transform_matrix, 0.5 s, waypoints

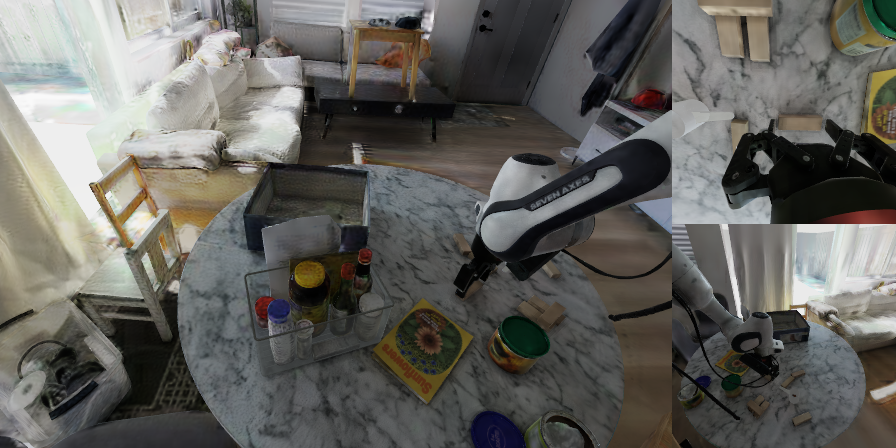R 545 -183 16, -2 0 -100, 0 100 0, 89. Camera 361 420 600, 59 -51 -63, -61 -79 7
matrix: -1.000 0.005 -0.016 0.545 0.005 1.000 -0.004 -0.183 0.016 -0.004 -1.000 0.016; gripper: 0.089

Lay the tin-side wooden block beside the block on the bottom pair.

matrix: -1.000 0.013 0.002 0.549 0.013 1.000 -0.002 -0.183 -0.002 -0.002 -1.000 0.008; gripper: 0.088
